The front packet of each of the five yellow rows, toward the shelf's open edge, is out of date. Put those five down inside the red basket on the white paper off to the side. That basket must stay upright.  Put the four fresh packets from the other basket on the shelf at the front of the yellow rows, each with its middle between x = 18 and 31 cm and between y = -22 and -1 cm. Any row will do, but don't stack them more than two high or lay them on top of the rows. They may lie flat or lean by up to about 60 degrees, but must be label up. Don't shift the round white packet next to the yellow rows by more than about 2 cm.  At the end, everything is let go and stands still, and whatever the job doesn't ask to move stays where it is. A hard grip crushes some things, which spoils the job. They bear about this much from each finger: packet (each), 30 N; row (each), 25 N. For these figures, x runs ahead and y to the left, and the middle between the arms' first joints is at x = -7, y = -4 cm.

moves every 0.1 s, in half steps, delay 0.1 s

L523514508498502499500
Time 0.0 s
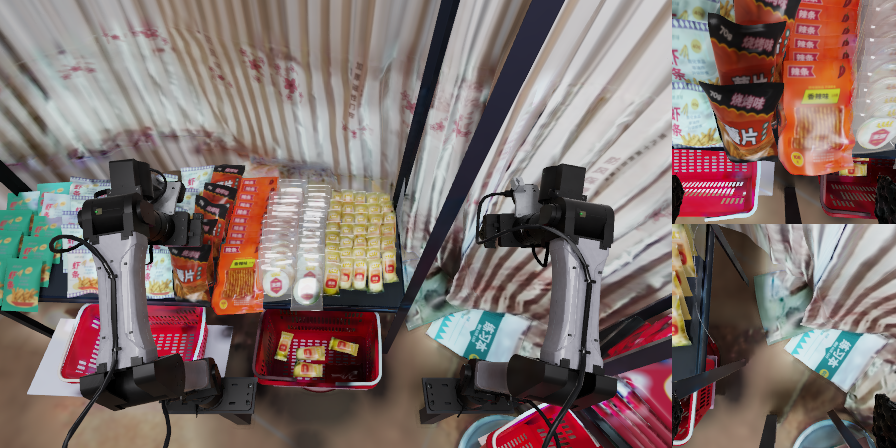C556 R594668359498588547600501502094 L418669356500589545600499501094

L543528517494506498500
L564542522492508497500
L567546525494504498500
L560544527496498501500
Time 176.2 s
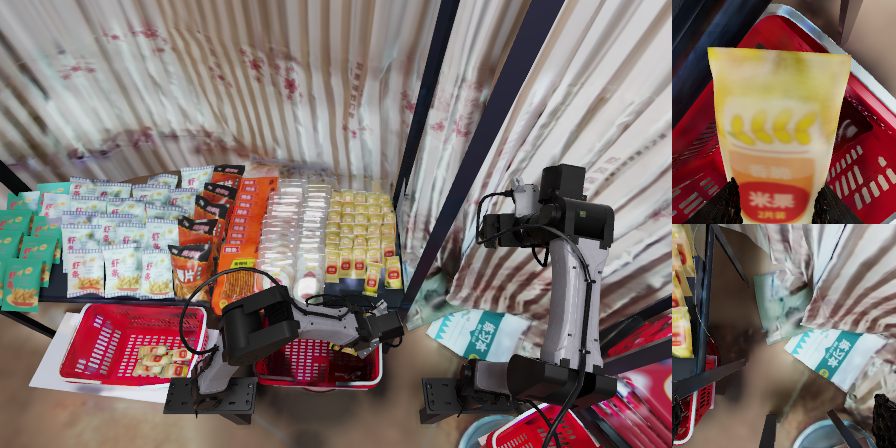C556 R594668359498589546600501502093 L521747331507593537568522430034

L475404548513444487500
L469408559513442486500
L469408565514442484500
L471410566515444482500
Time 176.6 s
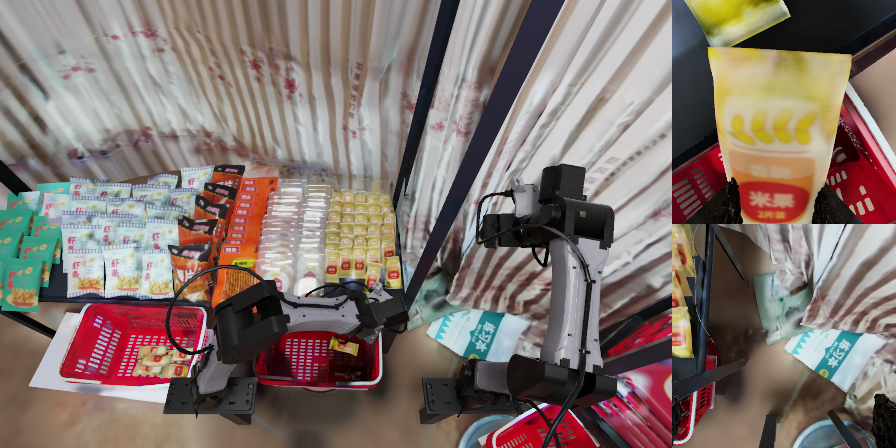C556 R594668359498589546600501502093 L521738339506591541585517450034

L473412567515444482500
L473420571515446482500
L473426573515446480500
L472448569512454485500
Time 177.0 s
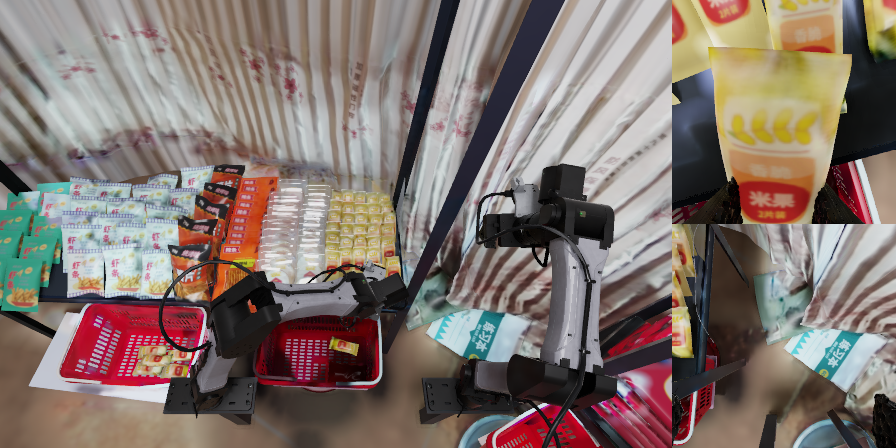C556 R594668359498589546600501502093 L520730350506588547596508474034

L473468560510462489500
L479494550508474494500
L482514540506482500500
L489522532506488502500
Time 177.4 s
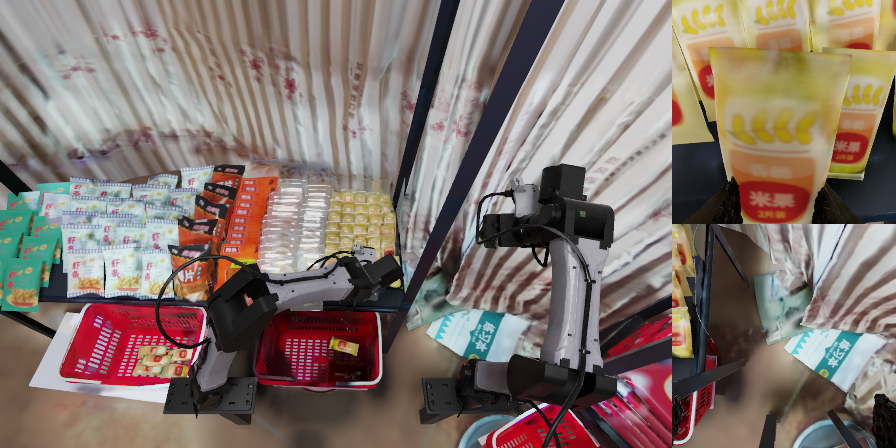C556 R594668359498589546600501502093 L518729358504587549599503488034

L493522527508492503500
L494516523508494503500
L493512519508494503500
L488514517505496504500
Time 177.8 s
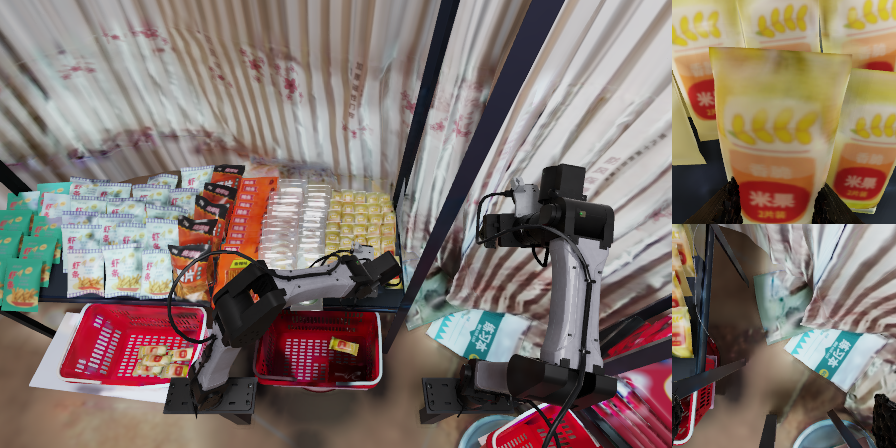C556 R594668359498589546600501502093 L518733361504587550599502490034

L486514516504496506500
L485516514504496506500
L483520511504498508500
L485516507504498508500
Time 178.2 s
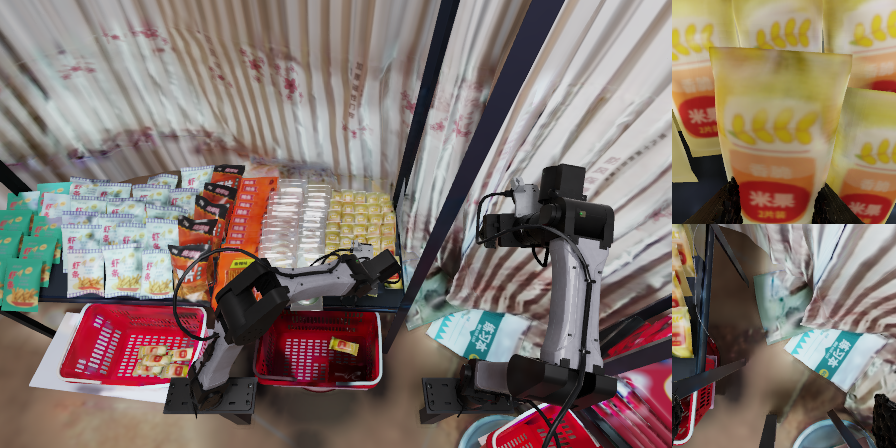C556 R594668359498589546600501502093 L519735364504586550600500491034

L484512505504498508514
L482510502504498508513
L482508502503498510508
L480506502503498510500
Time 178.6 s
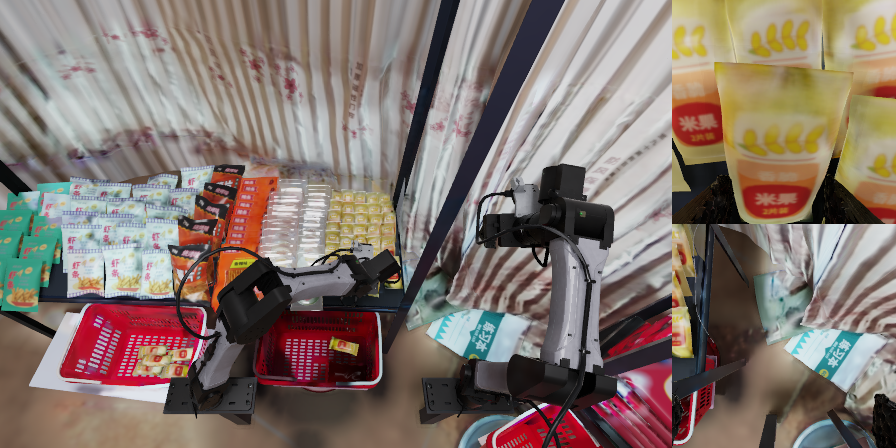C556 R594668359498589546600501502093 L519736364505586551600500491046

L480506502501498509500
L482504502503498510500
L483504500501498509500
L484504499502500507500
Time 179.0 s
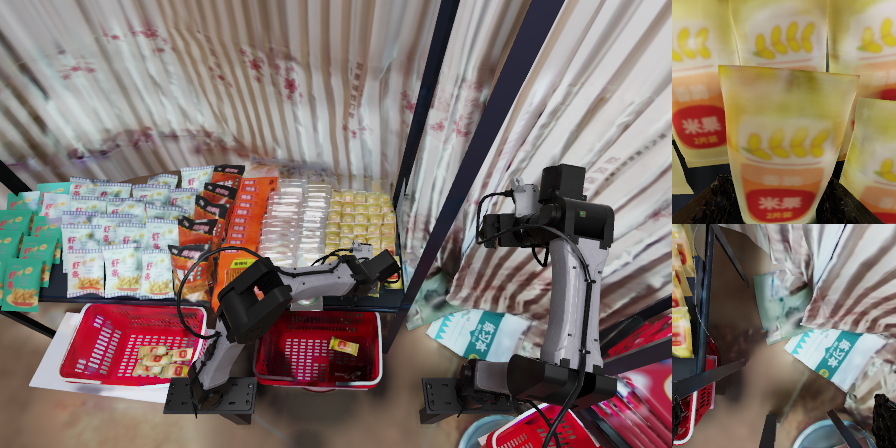C556 R594668359498589546600501502093 L518736365503585552600501492046

L487506495500500506500
L489504496
L498496499
L499496497
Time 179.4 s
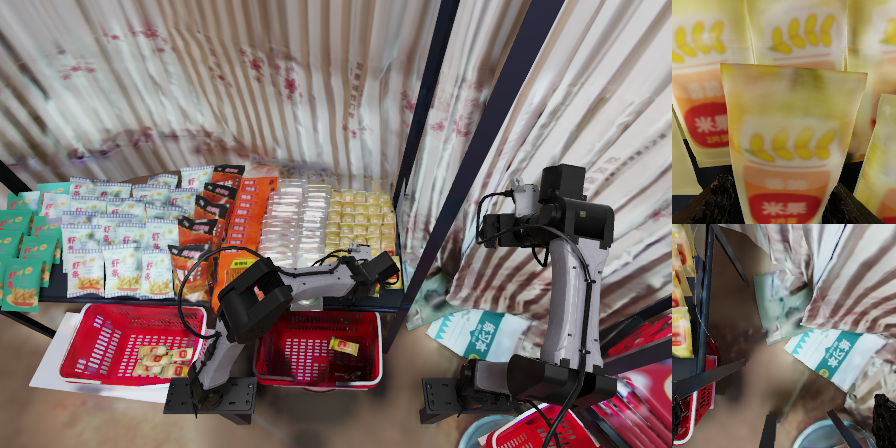C556 R594668359498589546600501502093 L517737365501585552600504492046

hold
L501496498
L503496499
hold
L503496499
L503496499
L502496501
L502496501
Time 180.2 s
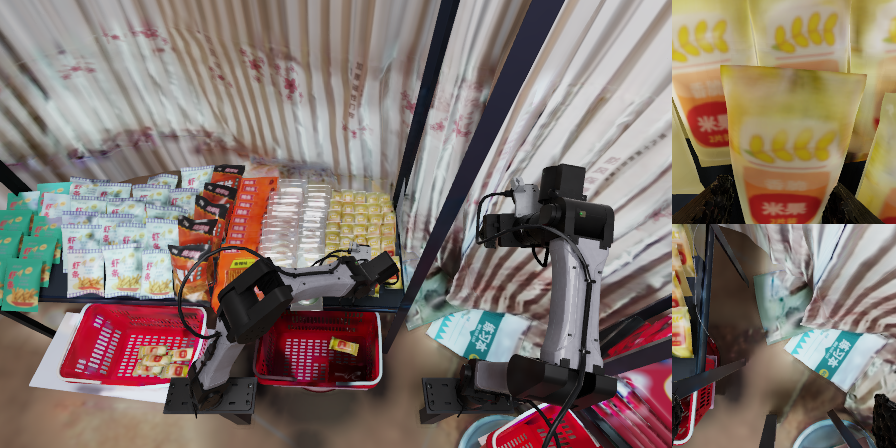C556 R594668359498589546600501502093 L517737365501585552600504492046

L504496501
L504496501
L504496501
L504496501
L504496501
L504496501
L504496501
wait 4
L501478485
L500458475
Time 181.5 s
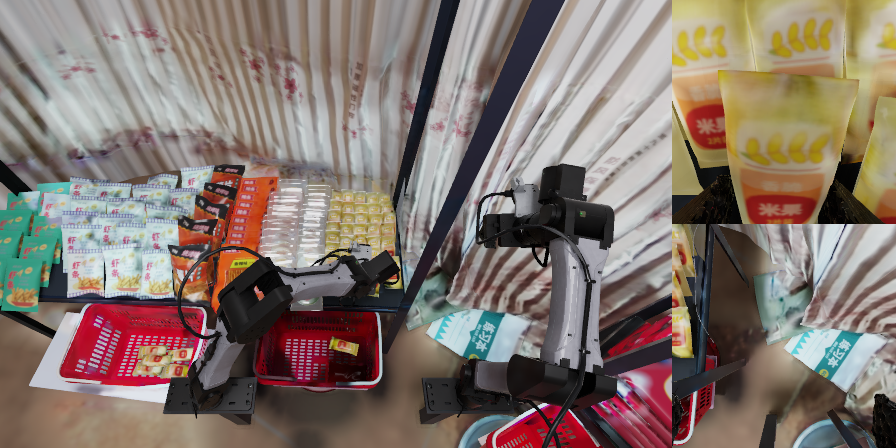C556 R594668359498589546600501502093 L517736365501585552600504492046

L500440462
L503426454501502496500
L503432448501508498500
L501450448498512499500
